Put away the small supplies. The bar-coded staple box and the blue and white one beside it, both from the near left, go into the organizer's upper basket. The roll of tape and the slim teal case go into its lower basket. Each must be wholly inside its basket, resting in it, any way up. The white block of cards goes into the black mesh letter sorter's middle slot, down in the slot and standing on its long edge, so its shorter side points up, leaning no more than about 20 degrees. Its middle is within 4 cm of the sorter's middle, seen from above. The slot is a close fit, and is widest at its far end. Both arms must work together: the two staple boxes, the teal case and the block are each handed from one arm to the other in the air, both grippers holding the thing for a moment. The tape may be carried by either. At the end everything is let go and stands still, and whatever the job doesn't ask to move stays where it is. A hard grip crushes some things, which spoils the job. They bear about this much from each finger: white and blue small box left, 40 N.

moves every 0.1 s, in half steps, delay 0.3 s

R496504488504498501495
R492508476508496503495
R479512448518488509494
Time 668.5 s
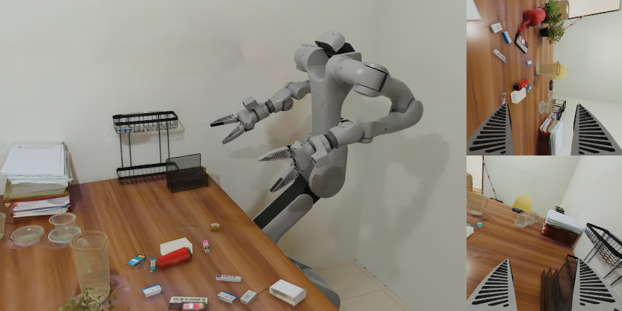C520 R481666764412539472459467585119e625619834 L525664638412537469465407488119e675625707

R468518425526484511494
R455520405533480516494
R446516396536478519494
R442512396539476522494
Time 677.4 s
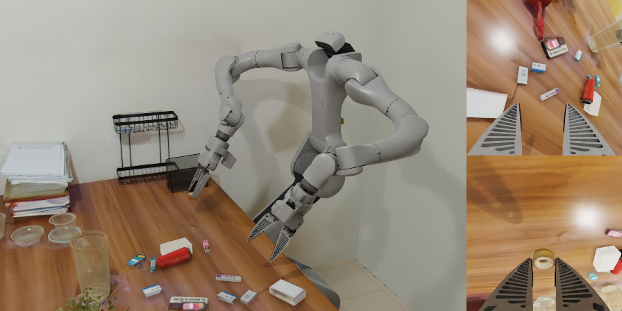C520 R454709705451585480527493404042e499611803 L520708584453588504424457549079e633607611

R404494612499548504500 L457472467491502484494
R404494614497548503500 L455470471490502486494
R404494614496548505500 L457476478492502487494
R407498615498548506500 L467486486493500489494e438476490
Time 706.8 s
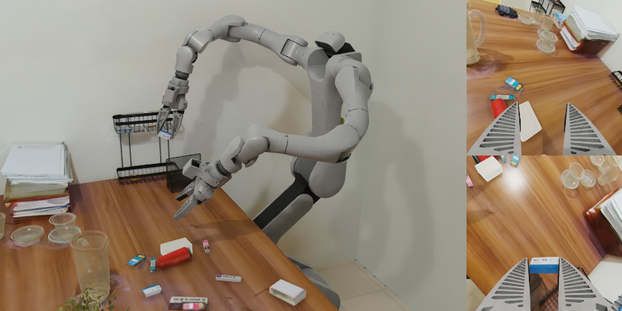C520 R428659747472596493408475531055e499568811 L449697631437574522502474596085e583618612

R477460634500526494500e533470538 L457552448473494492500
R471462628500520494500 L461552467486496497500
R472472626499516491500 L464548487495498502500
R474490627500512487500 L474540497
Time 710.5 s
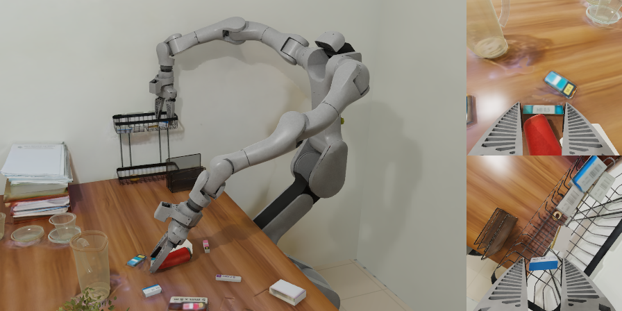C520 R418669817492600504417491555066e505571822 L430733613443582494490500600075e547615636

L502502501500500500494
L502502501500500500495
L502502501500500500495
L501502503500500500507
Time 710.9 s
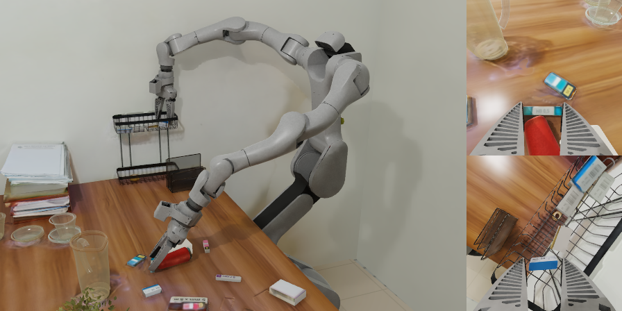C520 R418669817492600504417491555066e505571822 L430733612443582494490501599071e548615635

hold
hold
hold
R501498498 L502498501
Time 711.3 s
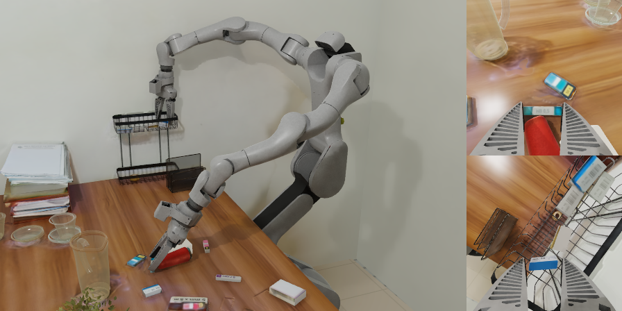C520 R418669817492600504417491555066e505571822 L430733613442581494490501600070e548616635

R501496498 L502496501
R500486500 L503490499
R500480500 L501482498
R500462500 L501468496
R500448500 L501458496
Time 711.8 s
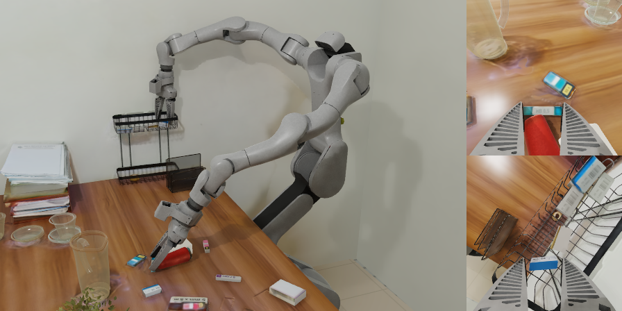C520 R418668817491600504417491555066e505570822 L431733613443582494490500600071e550616633

R501424485499496502500 L505438498
R504408472496494505500 L508424503502500501500
R514410433486484510495 L513414530514500507500
R523420402481476512495 L516408557527502514500
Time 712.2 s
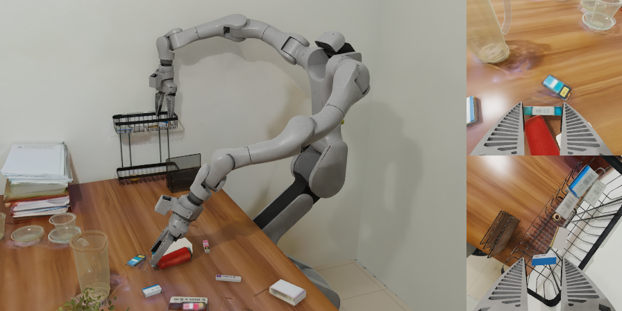C520 R419659815492600503417492555066e507566823 L431725614443582494490500599071e556617627

R530456381474464514494 L525428583537504520500
R533484372471456515494 L529446597543502522500
R536508366469452514494 L529460608547502523500
R535520368469450514494 L526460611549502524500
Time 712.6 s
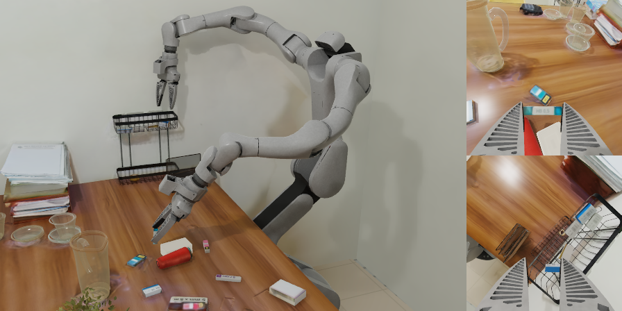C520 R423645798486598489410492542060e513562828 L433706625435576510492480598071e568621620

R537530369469448514494 L525456613549502524500
R539532369469448514494 L525454613549502524500
R542538373470450513494 L524454615549502524500
R541542374470452513494 L523454614551502525500
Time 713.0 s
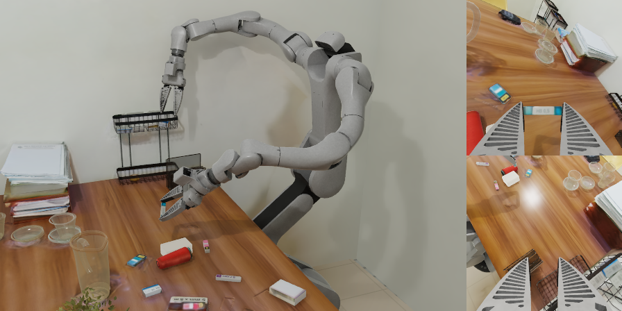C520 R430648770485592463401488512049e519568836 L438696648424556534499448585070e584630618

R544546373471456511494 L522450616551502525500e546568550
R544548371471460509500 L521448614551500525500e538570560
R544550373471464509500 L521448618551502525500
R545552374472468507500 L519448611551502525500
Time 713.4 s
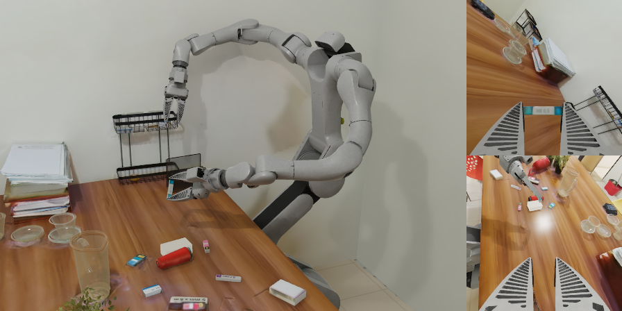C520 R436654744492580440404477483039e518577836 L442685670418528550512422562070e594641624

R543548392475474504500 L514456590544500520500
R540544408480478503500e464550464 L510462572534498517500
R529532438487484502500e476542472 L505472546523498513500
R525534466494490500500 L502482529514498507500
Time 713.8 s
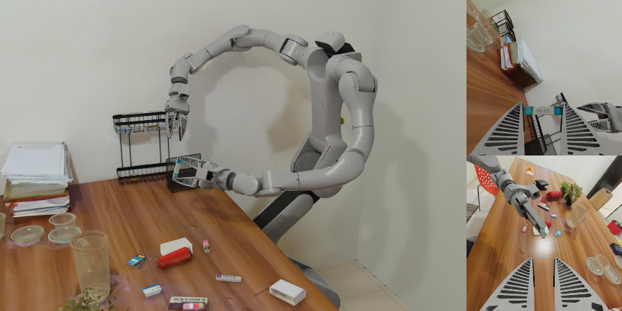C520 R443660719501566425411466470038e511583830 L447675693417496556526409533070e599652635

R514520486 L498492510505498504500
R509508493 L497496501
R504504499 L497496497
R504504499 L497496497
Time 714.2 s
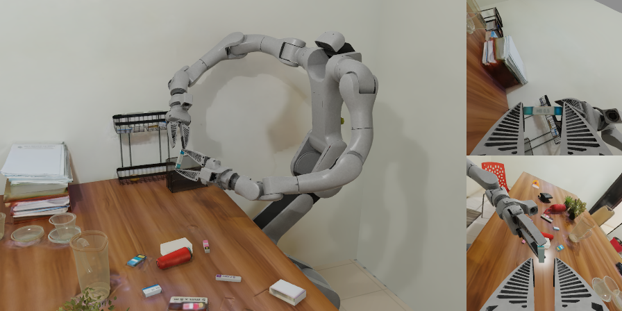C520 R446664710505560420413463467038e507588826 L448671700417485555531408522070e599656641

R504504499 L497496497
R504504499 L497496497
L496496499
hold
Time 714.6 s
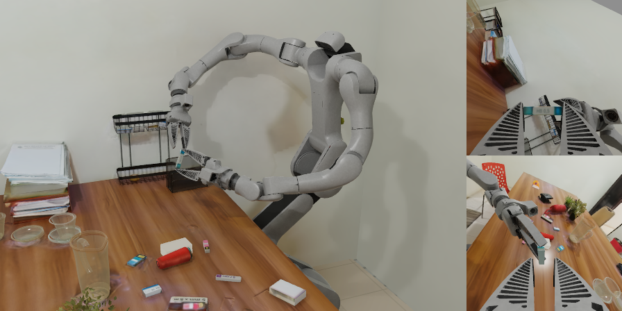C520 R446664710505560420414463466038e507588826 L448671700417485554531408522070e599656642

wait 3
R500504494
R500510489
R499520478
R502526471
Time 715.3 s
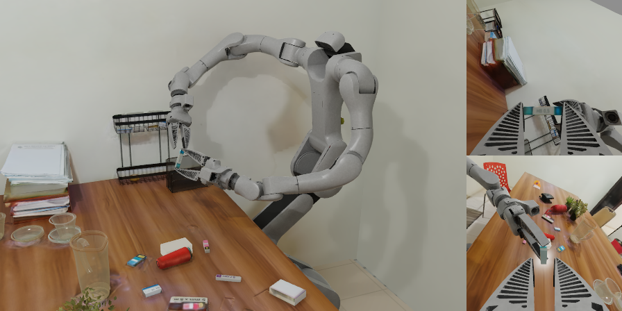C520 R446665710506560420414463465038e506589825 L447671699417485554532408523070e599656642

R505528468
R503526467
R502520475
R502516482
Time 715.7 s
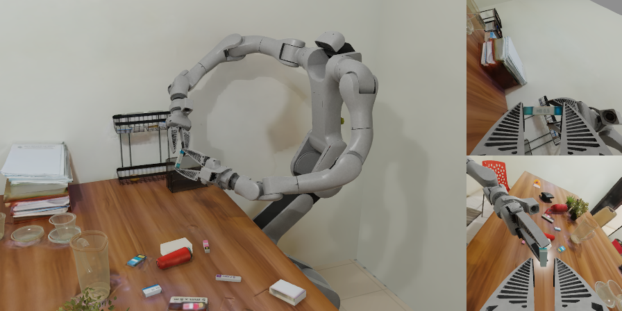C520 R447669705506560420414462465038e505590823 L447671700417485554532408523070e599656642

R500510489499500497495
R498506493499502497495
R501502496499502497494
R501500498500500500494
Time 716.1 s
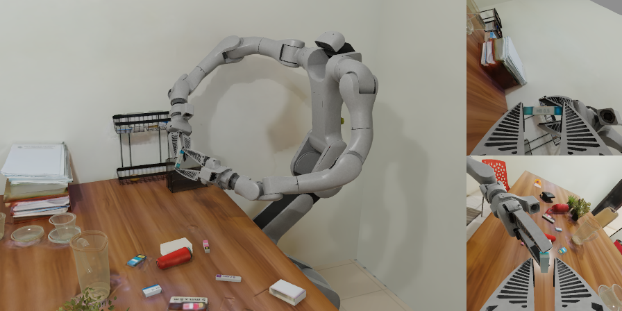C520 R447672701506560420414462465035e503591820 L447671700417485554532408523070e599656642

R497500501500502500494
R497500501501502498494
R499500502501502498494
R497500501500500500494
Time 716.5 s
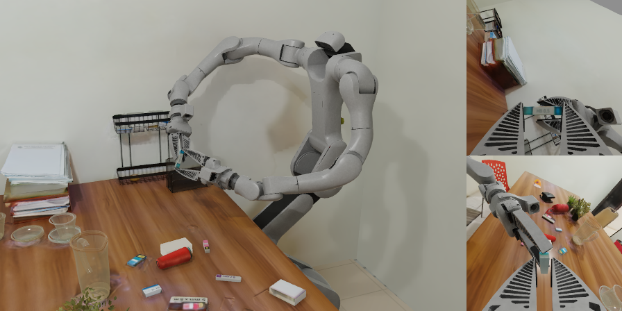C520 R447672700506560420414462465025e502592820 L447671700417485554532408523070e599656642

R497500501500500500494
R500500500500500500494
R503500499500500500494
R502500501500500500495
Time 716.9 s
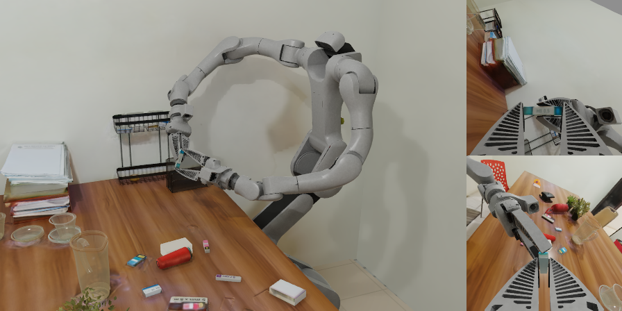C520 R447672701506560420414463465016e502591820 L447671699417485554532408523070e599656642

R502500501500500500495
R502500501500500500507
R500500500
hold
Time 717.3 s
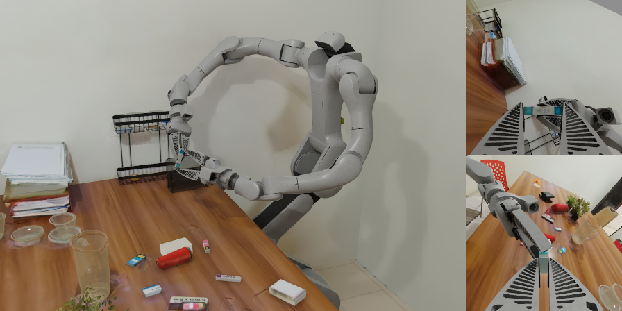C520 R447672701506560420414463466015e502591820 L447671699417485554532408523070e599656642

hold
L502502501500500500518
L502502501500500500518
L500500500500500500511
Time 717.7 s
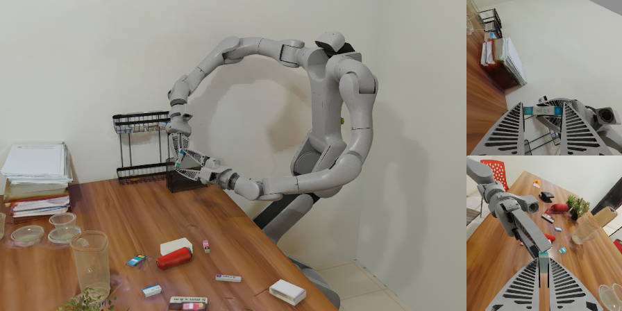C520 R447672701506560420414463466015e503591820 L447671699417485554532408523070e599656642

hold
hold
hold
hold
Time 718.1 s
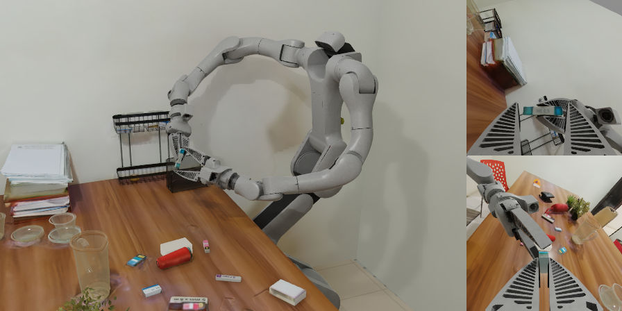C520 R447672701506560420414463466015e503591820 L447671699417485554532408523086e600656641

R497500501 L511502493
R497500503 L522504487
R489498507 L546510466
R484496509 L564514453498502499500
R474490520501498504500 L581524429489506496495
R469488533504496508500 L589528411479508493495
R460482558512492519500 L590532398471510492500
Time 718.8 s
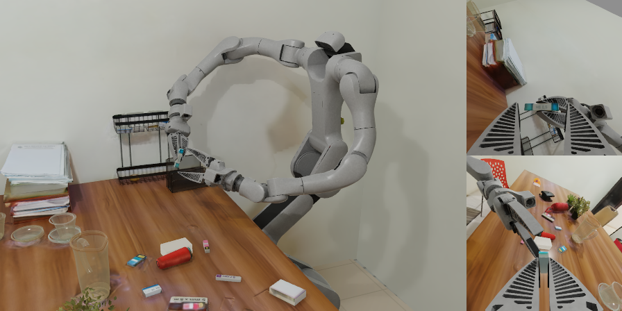C520 R445672702506560420414463465015e502591819 L455672694417485554532408523086e606654637

R454476579519490530500 L588536398467512490500
R446462597524488539500 L584538392464514489500
R444454607527484544500e530476541 L584540392460516488500
R444454609528484546500e535484545 L579544388457518484500
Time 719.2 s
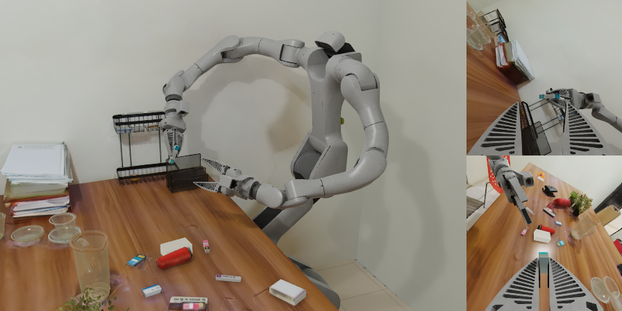C520 R438671713502567426421456458015e504589821 L471677674421498561530412537081e616643625

R448470615529488542500 L576546385456520482500
R459486613534492540500 L571544381454520481500
R468494607536494541500 L565542379452522480500e481414463
R479510601540498538500 L565542379450522480500
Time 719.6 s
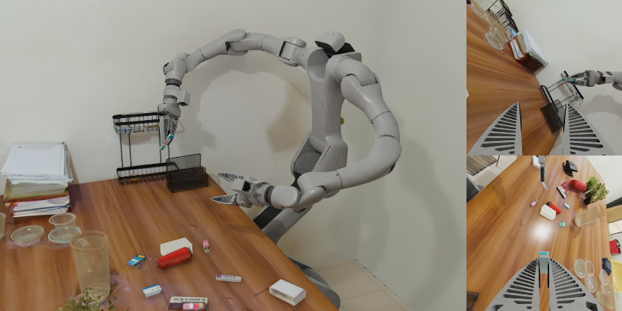C520 R428665736488580442443446438015e510585829 L488686654430524567529423557081e620626613

R486522597543500535500 L559536377450522480500
R497538590544504531500 L559536377448522479500
R506550585545506529500 L554530375450522480500
R511558583545508529500 L555526377450524480500
